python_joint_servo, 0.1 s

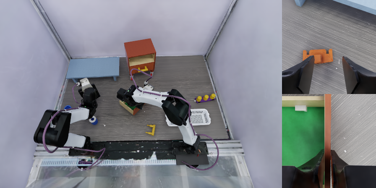R joints 56 119 90 -65 39 100, 275 -25 65, 50 -38 -78, -64 -76 -5, 8. L joints -11 81 22 35 -33 -16, 355 319 84, 86 38 -34, 42 -90 5, 49. Camera -164 -24 929, 51 0 -86, -1 -100 -1
right.servo_j([0.984, 2.069, 1.579, -1.142, 0.685, 1.739])
right.gripper.move(0.008)
left.servo_j([-0.194, 1.415, 0.383, 0.615, -0.573, -0.280])
left.gripper.move(0.049)

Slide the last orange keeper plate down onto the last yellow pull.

right.servo_j([0.983, 2.088, 1.563, -1.167, 0.729, 1.734])
right.gripper.move(0.000)
left.servo_j([-0.174, 1.411, 0.384, 0.537, -0.614, -0.291])
